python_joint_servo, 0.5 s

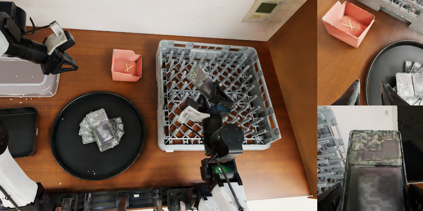R joints 1 41 16 21 4 -80, 312 -255 259, 100 -5 -4, 3 -18 98, 73. L joints 7 115 104 -70 44 62, 425 177 202, 18 -68 -71, -89 -43 18, 24. Camera 48 -12 760, 39 -15 -91, -3 -99 15
right.servo_j([0.009, 0.711, 0.287, 0.374, 0.070, -1.397])
right.gripper.move(0.073)
left.servo_j([0.120, 2.006, 1.821, -1.221, 0.765, 1.080])
left.gripper.move(0.024)

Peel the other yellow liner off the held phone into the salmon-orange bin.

right.servo_j([-0.154, 0.729, 0.536, -0.052, -0.090, -1.514])
right.gripper.move(0.054)
left.servo_j([0.188, 1.870, 1.816, -1.399, 0.716, 1.452])
left.gripper.move(0.025)
